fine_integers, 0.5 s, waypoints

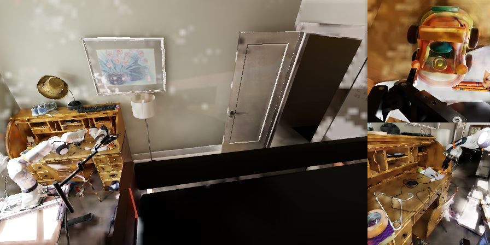R 511 -659 64, 36 0 -93, -38 91 -14, 84. Camera -1436 -919 1466, 79 -31 -53, -37 -93 0
51082,-65891,6433,-5811,27230,-1041,8410

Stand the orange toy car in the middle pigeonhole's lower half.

51982,-66869,3664,-5788,27291,-1537,8440
